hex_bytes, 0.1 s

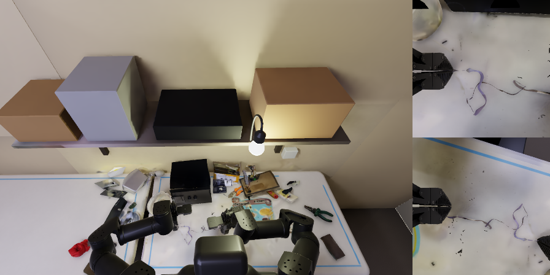R 82 1192 366, -14 99 -3, -26 -1 97, 1. L -194 1230 397, 1 100 -1, 18 -1 -98, 1. Camera 1256, -1 75 67, 100 1 0

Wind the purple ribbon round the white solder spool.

800800800800800800FFF7FF7FF7FA800800800FFF
